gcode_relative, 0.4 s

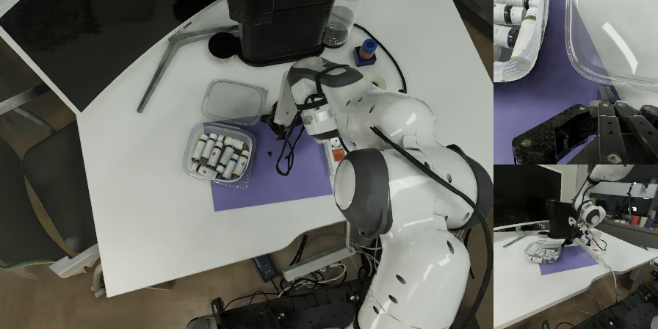R 632 -2 27, 28 60 -75, 90 -43 0, 0. Camera 182 156 1163, 28 -6 -96, -22 -97 0

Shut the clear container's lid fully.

G91 G1 X2.7 Y2.3 Z24.8 A8.1 B-3.6 C0.0 S0.1
